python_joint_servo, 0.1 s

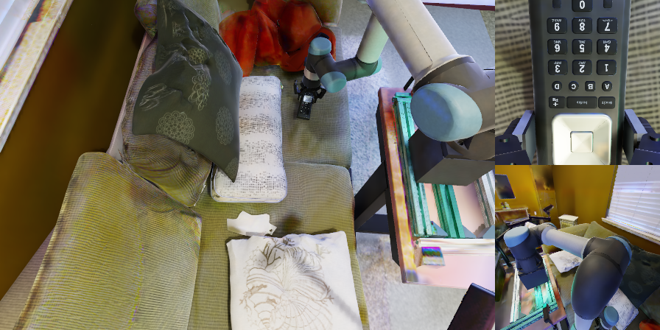R joints -247 -6 96 -180 -90 33, 325 -425 58, 0 1 -100, -99 17 0, 50. Camera 507 462 1154, 4 -45 -89, -100 -8 0
arm.servo_j([-4.312, -0.106, 1.681, -3.141, -1.569, 0.568])
arm.gripper.move(0.050)

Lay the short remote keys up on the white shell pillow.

arm.servo_j([-4.312, -0.114, 1.685, -3.138, -1.569, 0.568])
arm.gripper.move(0.010)
